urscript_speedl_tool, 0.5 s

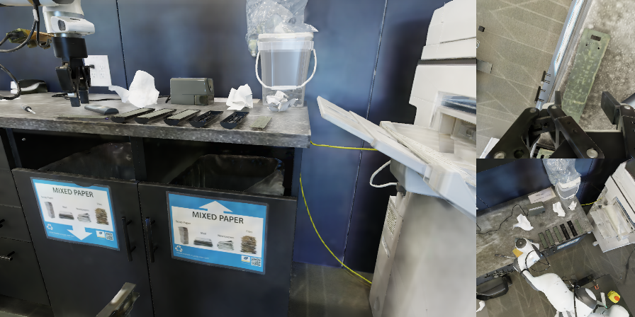R -439 101 761, -2 100 1, -10 -1 99, 54. Camera 149, 0 33 94, 100 -1 0

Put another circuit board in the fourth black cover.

speedl(in_tool([0.031, 0.003, 0.017, 0.00, 0.02, 0.19]), a=5)
rq_move(99)
